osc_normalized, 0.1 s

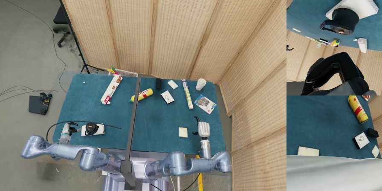R 345 -398 194, 42 64 -65, 84 -1 54, 104, tips -30 70 130, -37 163 128, -35 80 77, -48 80 63, -63 76 56. L 248 446 181, 58 -70 -41, 65 70 -29, 43, tips 14 95 112, 33 132 133, 34 76 83, 44 79 65, 61 78 58. Camera -150 -47 1398, 51 3 -86, 10 -100 2

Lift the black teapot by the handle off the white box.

[0.000, 0.000, 0.000, 0.000, 0.000, 0.000, -1.00, 0.000, 0.000, 0.000, 0.000, 0.000, 0.000, 0.000, 0.000, 0.000, 0.000, 0.000, 0.000, 0.000, 0.000, 0.000, -0.031, 0.001, -0.025, -0.073, 0.030, 0.074, 0.18, 0.000, 0.000, 0.000, 0.000, 0.000, 0.000, 0.000, 0.000, 0.000, 0.000, 0.000, 0.000, 0.000, 0.000, 0.000]
